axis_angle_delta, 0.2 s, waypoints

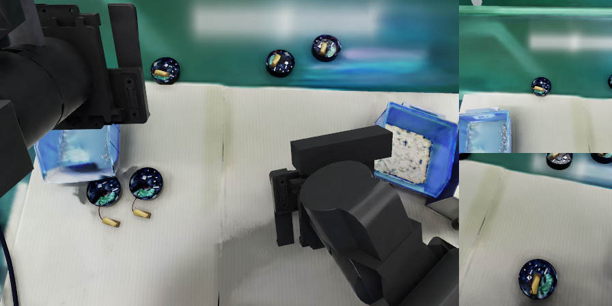R 245 -44 84, 66 14 -74, 20 -98 0, 72. L 340 207 227, 75 2 -67, 3 -100 0, 74. Camera 156 68 537, 35 0 -94, 0 -100 0

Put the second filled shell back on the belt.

right position: -0.3 -0.3 -0.4; rotation: 0.15 0.74 -0.65 0.2; gripper: 7.4
left position: 0.0 0.0 -0.1; rotation: 0.04 1.00 0.02 0.2
